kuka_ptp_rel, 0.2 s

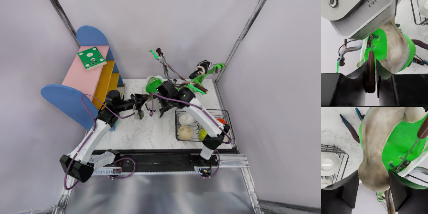R joints 49 101 124 -79 9 -72, 303 -43 325, 47 33 -82, 73 38 57, 56. L joints -22 64 63 -11 47 78, 297 75 360, 33 -93 -14, -38 0 -92, 13. Camera -137 -7 960, 52 0 -85, -1 -100 0

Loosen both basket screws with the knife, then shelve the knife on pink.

R: GRIP(15.1)
L: PTP_REL {A1 -0.17, A2 0.07, A3 0.18, A4 2.08, A5 -1.24, A6 -9.97}
L: GRIP(0.0)
